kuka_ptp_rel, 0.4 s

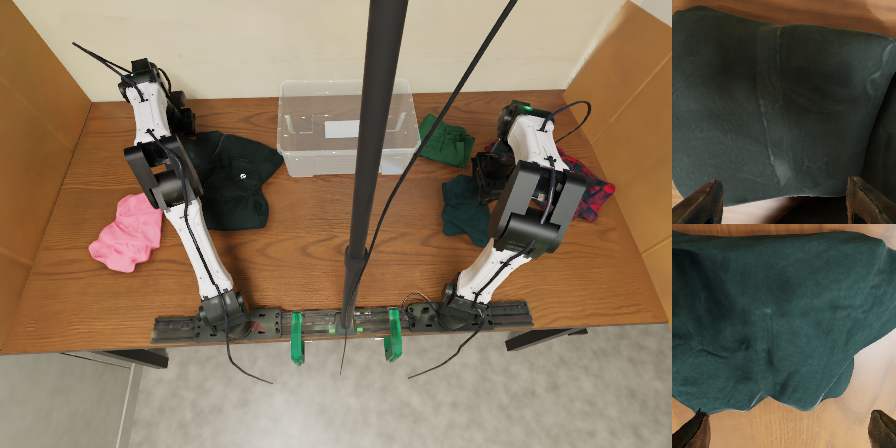R joints -19 97 78 -69 -1 71, 291 -354 127, 1 1 -100, -100 2 -1, 69. L joints 19 138 134 -69 5 14, 505 423 112, 28 2 -96, 10 -100 1, 56. Camera -190 38 893, 46 -3 -89, -4 -100 1

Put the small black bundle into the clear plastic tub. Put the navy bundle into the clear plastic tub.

R: PTP_REL {A1 -0.09, A2 2.90, A3 -7.08, A4 9.70, A5 0.38, A6 0.36}
R: GRIP(68.4)
L: PTP_REL {A1 0.13, A2 3.39, A3 -2.91, A4 6.35, A5 -0.08, A6 0.00}
L: GRIP(54.8)
